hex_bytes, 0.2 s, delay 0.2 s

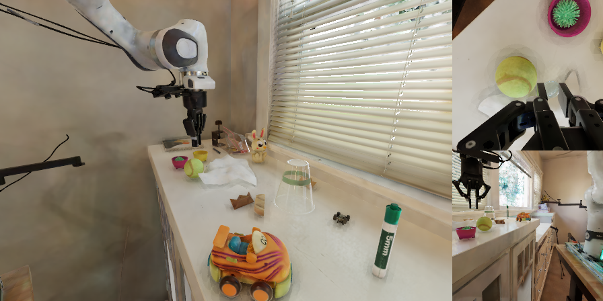R -98 172 703, -1 100 4, 27 -3 96, 19. Camera 281, 0 28 96, 100 1 0

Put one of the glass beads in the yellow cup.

88A95783C800800800FFB
